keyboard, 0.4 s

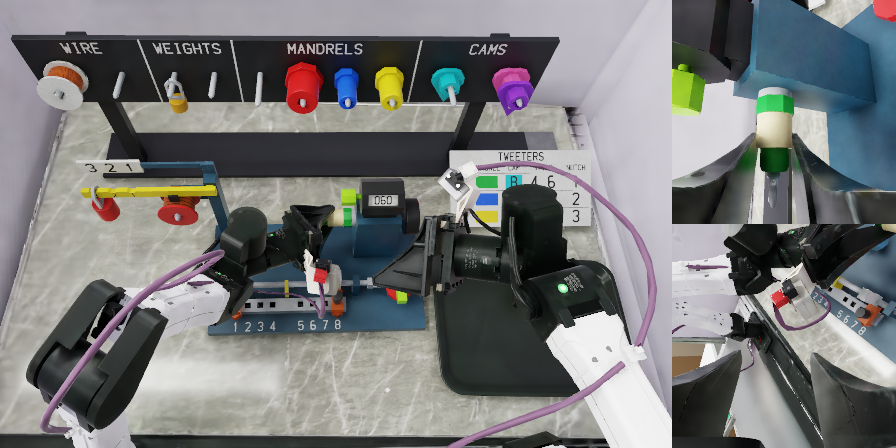R 97 677 276, -89 37 28, 46 77 44, 65. L 13 823 431, 89 21 41, 2 87 -49, 31. Camera 951, 2 89 46, 100 -3 0

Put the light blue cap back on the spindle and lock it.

R> d43 f40 w32 i26 q8 l8 z21 L> d1 s8 k1 z40
